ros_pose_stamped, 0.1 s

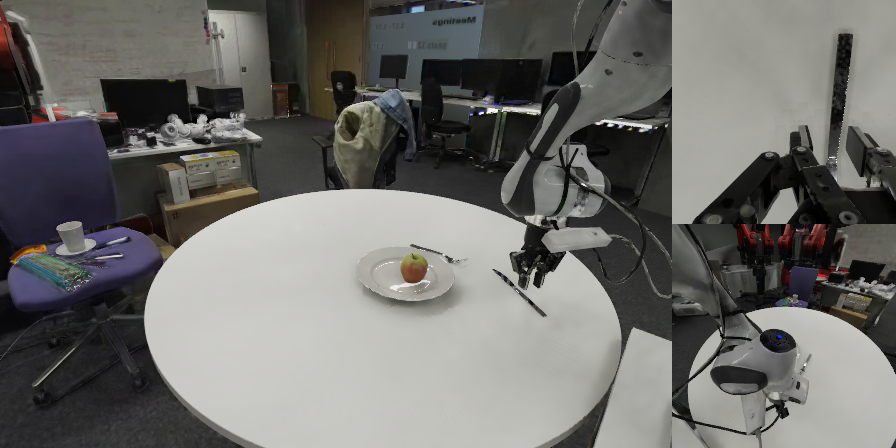R 367 -313 37, -1 1 -100, 56 83 0, 34. Camera 183 556 560, 63 -65 -43, -72 -69 -1
pose: {position: {x: 0.3666, y: -0.3127, z: 0.0369}, orientation: {x: -0.295, y: -0.955, z: -0.004, w: 0.008}}
gripper: {position: 0.0342}

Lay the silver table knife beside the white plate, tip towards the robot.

pose: {position: {x: 0.3756, y: -0.3152, z: 0.0319}, orientation: {x: -0.304, y: -0.953, z: -0.001, w: 0.004}}
gripper: {position: 0.0349}
